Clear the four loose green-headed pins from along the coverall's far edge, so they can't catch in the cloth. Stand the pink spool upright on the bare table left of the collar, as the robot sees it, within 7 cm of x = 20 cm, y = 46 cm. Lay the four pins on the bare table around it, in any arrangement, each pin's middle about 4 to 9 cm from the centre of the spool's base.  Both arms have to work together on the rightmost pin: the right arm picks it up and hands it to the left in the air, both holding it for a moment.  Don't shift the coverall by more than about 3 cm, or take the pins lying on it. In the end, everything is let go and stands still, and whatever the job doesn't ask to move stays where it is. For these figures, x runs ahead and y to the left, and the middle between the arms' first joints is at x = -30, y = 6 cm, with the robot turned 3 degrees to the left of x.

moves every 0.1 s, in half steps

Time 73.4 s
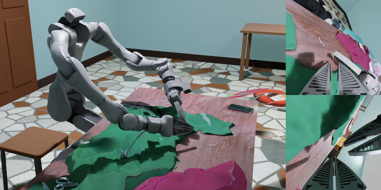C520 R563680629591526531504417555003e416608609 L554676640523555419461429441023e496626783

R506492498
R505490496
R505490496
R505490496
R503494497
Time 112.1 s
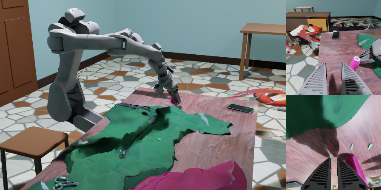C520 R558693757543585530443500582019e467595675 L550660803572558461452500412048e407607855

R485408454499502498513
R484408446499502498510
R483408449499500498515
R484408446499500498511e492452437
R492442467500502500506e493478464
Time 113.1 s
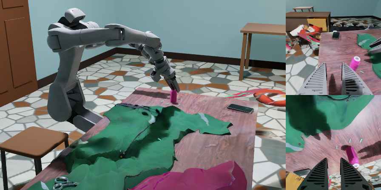C520 R553671745543585530443500582039e467581658 L550660803572558461452500412048e407607855

hold
hold
hold
hold
hold
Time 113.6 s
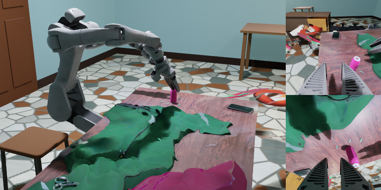C520 R553670745543585530443500582039e467581658 L550660803572558461452500412048e407607855

hold
hold
hold
hold
hold
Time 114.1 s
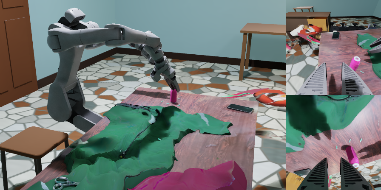C520 R553670745543585530443500582039e467581658 L550660803572558461452500412048e407607855

done
